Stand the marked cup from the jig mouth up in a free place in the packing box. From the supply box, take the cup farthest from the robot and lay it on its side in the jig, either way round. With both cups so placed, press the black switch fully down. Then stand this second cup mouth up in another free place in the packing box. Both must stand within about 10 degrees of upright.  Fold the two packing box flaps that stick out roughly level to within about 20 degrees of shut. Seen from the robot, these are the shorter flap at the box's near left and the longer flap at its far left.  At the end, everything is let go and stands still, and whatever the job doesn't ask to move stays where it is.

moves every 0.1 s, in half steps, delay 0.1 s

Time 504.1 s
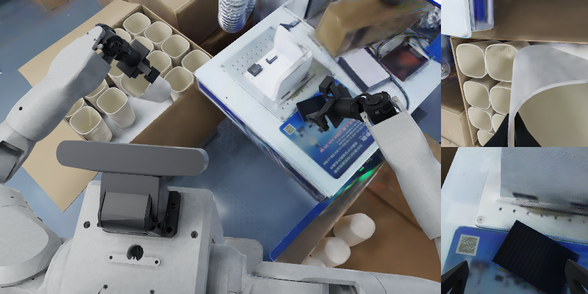C568 R564718370447572545563497578089e621674241 L432713404524594525436535432004e347688314

L489502507498498502497e489478507
L485498509498498502497
L481496512498496504497
L487498509
L494496505
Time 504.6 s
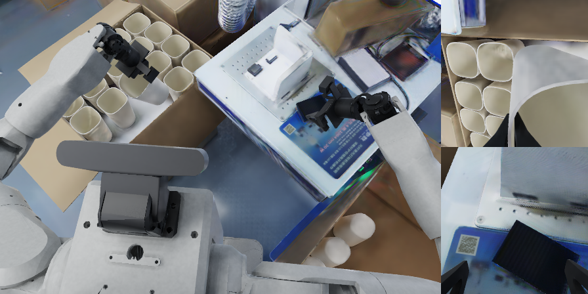C568 R564718370447572545563497578089e621674241 L430715405522595522436531430004e347686315

L496496504e494488503
L496496502e494488503
L494490505
L497490506
L497490506
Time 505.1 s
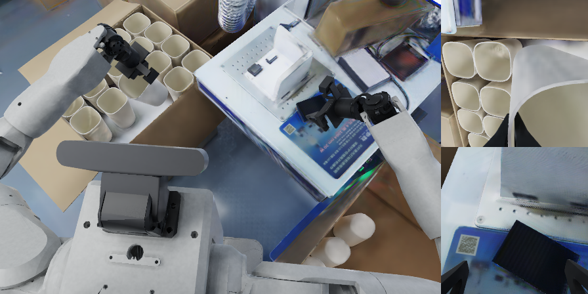C568 R564718370447572545563497578089e621674241 L429716405521595521435530430004e346685315

L498492504
L498496502
hold
hold
hold
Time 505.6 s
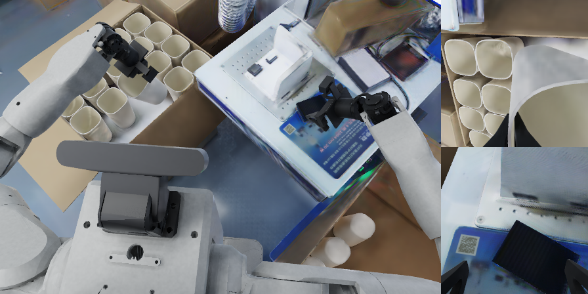C568 R564718370447572545563497578089e621674241 L429715405521595522436531430004e346685315

hold
L496528504494500505497
L491558509489500509497
L491558509491500509497
L502564504489502509497
L504570504487504509497
L501570510487502511497e526504520
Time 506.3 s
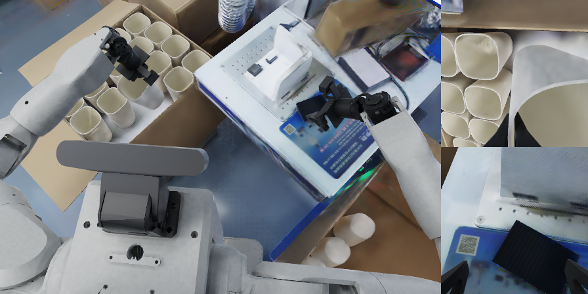C568 R564718370447572545563497578089e621674241 L425726408515598516435522427004e349687316

L505570510489502511497e528502522
L507568511489502511497
L511560515491502507497
L515566511489502509497
L517572509489502509497
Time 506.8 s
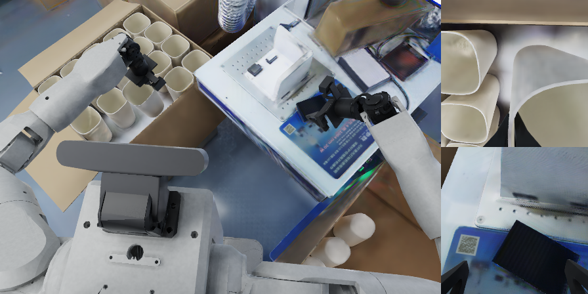C568 R564718370447572545563497578089e621674241 L425743411506600506434509425004e356689321

L519570506489502509497
L523570506489502509497e549508528
L523572506487502511497e553506529
L519562512489502509497
L519548508494502505497
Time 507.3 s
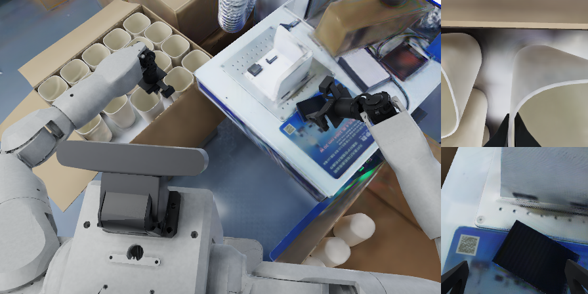C568 R564718370447572545563497578089e621674241 L426761413497600497434495425004e366692326

L514544503
L510538497
L501534494
L503522492496502500523
L507512493496502500523
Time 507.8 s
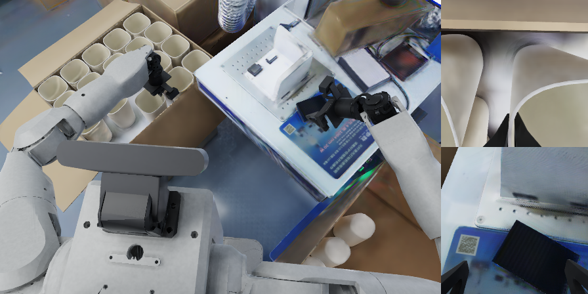C568 R564718370447572545563497578089e621674241 L428769415496600496434494425006e372694328

L507508493498502500518
L507506493
L505504493
L503506494
L504504496
L504492498
L504478498
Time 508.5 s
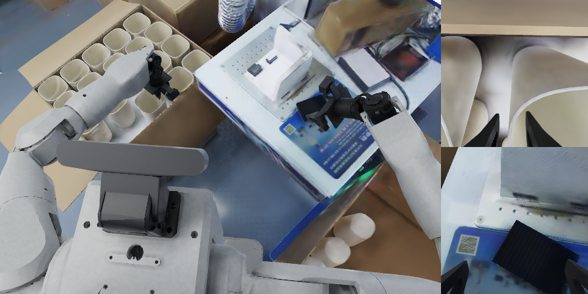C568 R564718370447572545563497578089e621674241 L428769414496600495434493425025e372694328

L504452500e483472510
L502428502e475462512
L485428485512492495500
L471446462521482490500
L464478453515484493500
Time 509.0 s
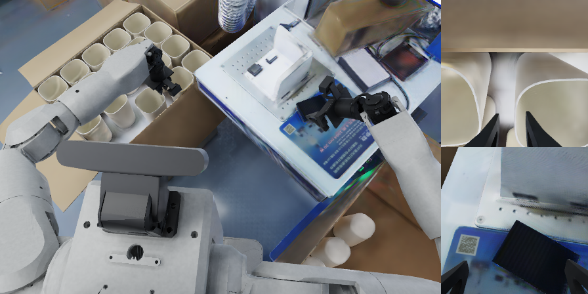C568 R564718370447572545563497578089e621674241 L433756412500600500435499424025e367690327

L456510436512482495500
L462512431517478490500
L476504434517484490500
L468504435515484493493
L460504435519478490493
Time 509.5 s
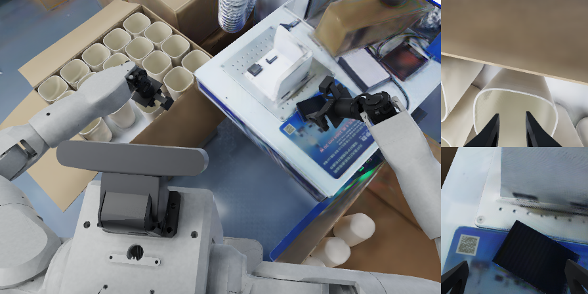C568 R564718370447572545563497578089e621674241 L427755398507599514447516416024e348690312

L467500441517482490500
L462508431513482493500
L466506429517480490500
L476504432515484491500
L466508429513482493493
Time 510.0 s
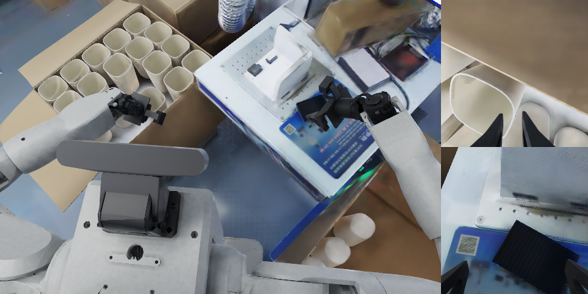C568 R564718370447572545563497578089e621674241 L421754384513594533464535414018e333688296

L464504431517480490493
L470500436515484491500
L466512429513482493500
L467508427517480490500
L474504430515484493500
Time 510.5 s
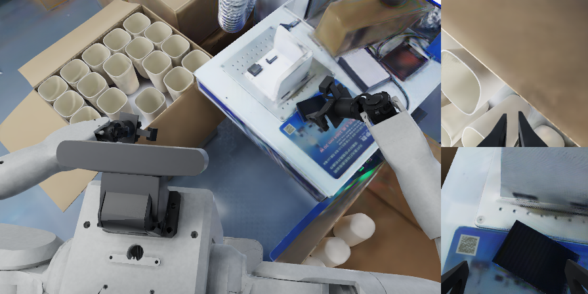C568 R564718370447572545563497578089e621674241 L416754371515586550481552416011e323684280

L465508423515482493500e467472427
L463508421517478490500
L472506436515482491500e477476440
L465514421517478488495e474468432
L458518411521474488495e474464428
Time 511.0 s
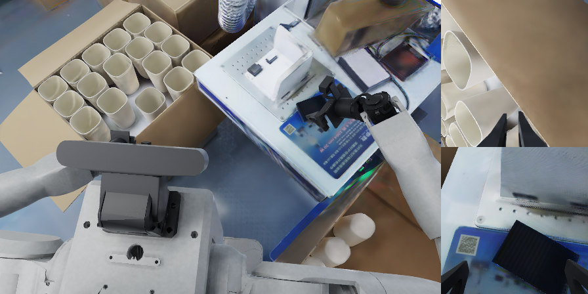C568 R564718370447572545563497578089e621674241 L411753360514577562496563423009e318679267

L461516423519478490500e479468442
L452522416521474492496e480470437
L444528411525470492500e484478433
L451528422522474494500e489484445
L443536419524468500500e497502438
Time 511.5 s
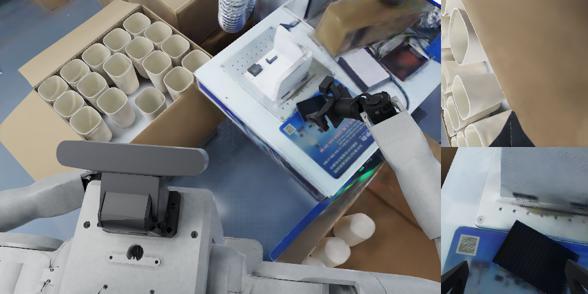C568 R564718370447572545563497578089e621674241 L405755350510566574511573433000e315676258

L436544413524464504500e506522431
L447540428519470506500e509526441
L444548431521468506500e516540432
L442560433519466506500e525556421
L455552446512474505500e524548432
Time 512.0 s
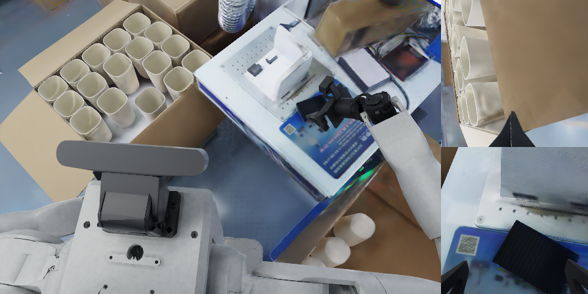C568 R564718370447572545563497578089e621674241 L395760339493552585521584450000e316679247

L458552452512476505500e531552425
L460548457512478505500
L466546461510480503500
L475536468508484501500e540544426
L478526480506486501500e542540426
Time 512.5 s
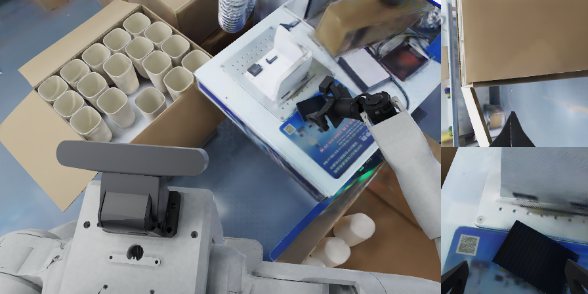C568 R564718370447572545563497578089e621674241 L385770330474541588525590465000e323690232

L482522478506488501500
L487528471502490500500
L488520481502494502500e532522449
L489512491504494502500e537524444
L491512487504492502500
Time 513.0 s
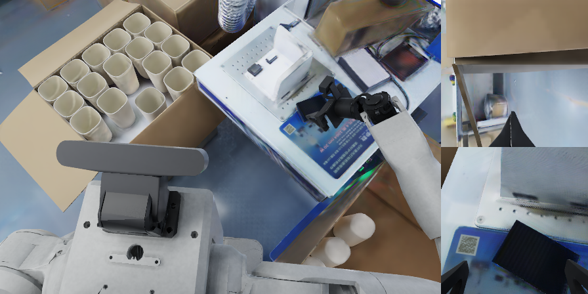C568 R564718370447572545563497578089e621674241 L380773328467535588526593473000e330696219

L494522478500492498500
L491516485502494500500e534518455
L493506495e529514463
L497506492
L503510490
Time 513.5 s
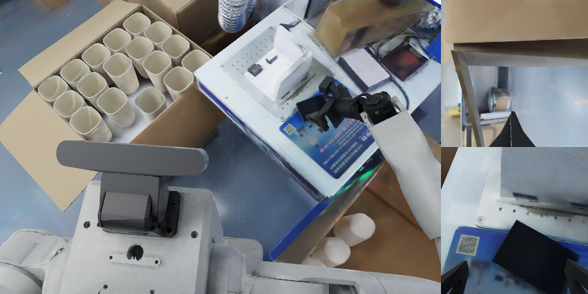C568 R564718370447572545563497578089e621674241 L379775326462532587527593477000e337701210

L498502496
hold
hold
L476506518
L453512538
L448510543500502504500e502506504
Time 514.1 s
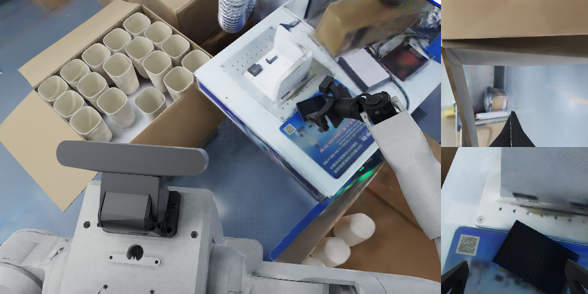C568 R564718370447572545563497578089e621674241 L377777326463534586529593475000e338701209

L457476532509496507500e518510478
L465448511515488509500
L487426487518482504500
L489396489523480508500e552512431
L503386508526490504500e555516437
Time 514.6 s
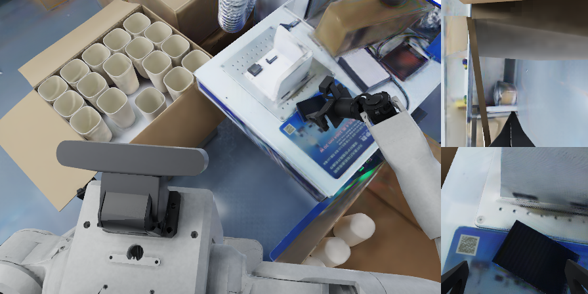C568 R564718370447572545563497578089e621674241 L368768332456525586525596485000e340701206

L518396517526498496500e550516449
L540404541523506484500
L560410563518514476500
L567432574511518471500
L563450579507520471500e505530538
